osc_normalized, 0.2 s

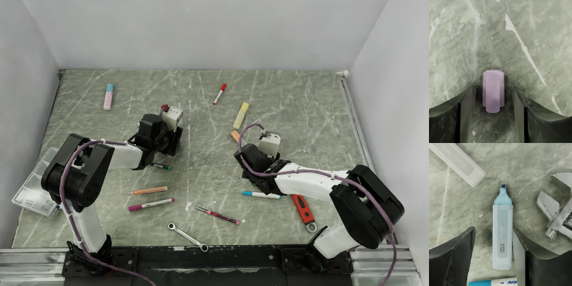R 279 -159 31, 69 -15 -70, -23 -97 -1, 44. L 400 126 19, 71 -37 -59, -46 -89 -1, 44. Camera -180 15 950, 52 -3 -85, -2 -100 3

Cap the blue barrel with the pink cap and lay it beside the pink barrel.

[0.002, 0.002, 0.001, -0.008, 0.002, 0.008, 0.01, -0.002, -0.001, 0.001, 0.000, 0.001, 0.000, -0.01]
